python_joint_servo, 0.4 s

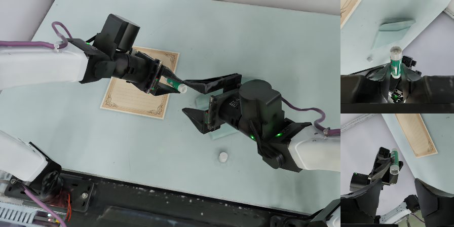R joints 48 83 26 33 -1 108, 242 16 137, 61 69 -39, -47 -8 -88, 68. L joints -26 83 43 -7 24 -93, 279 56 124, 37 -64 -67, 70 -28 66, 19. Camera -126 -5 689, 49 9 -87, 18 -98 0
right.servo_j([0.839, 1.443, 0.455, 0.584, -0.016, 1.879])
right.gripper.move(0.068)
left.servo_j([-0.454, 1.455, 0.748, -0.130, 0.417, -1.624])
left.gripper.move(0.019)

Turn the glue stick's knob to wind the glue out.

right.servo_j([0.830, 1.517, 0.493, 0.655, -0.023, 1.876])
left.gripper.move(0.000)
